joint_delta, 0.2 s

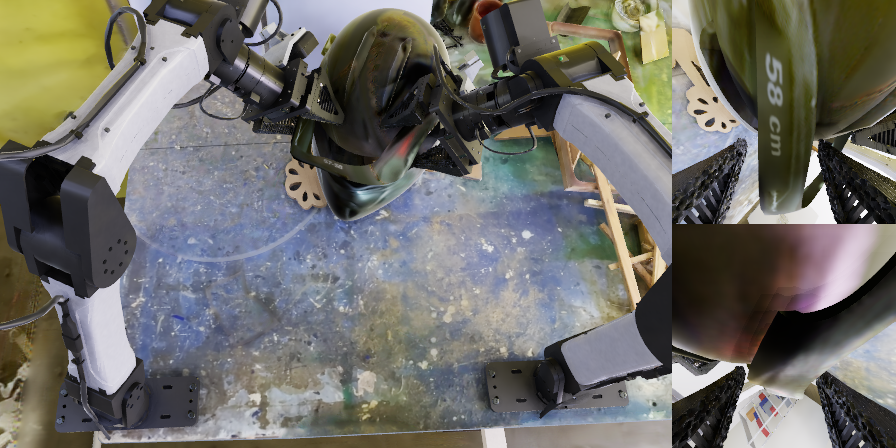R joints 17 91 77 -53 -44 51, 305 -94 200, 7 74 -66, -40 -59 -70, 75. L joints -25 117 109 -67 41 -17, 350 21 183, -11 -67 -74, -20 -71 67, 75. Camera -57 13 830, 37 -2 -93, -4 -100 0

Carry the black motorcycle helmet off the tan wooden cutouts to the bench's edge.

R504499499518523508499 L501492505498481501499
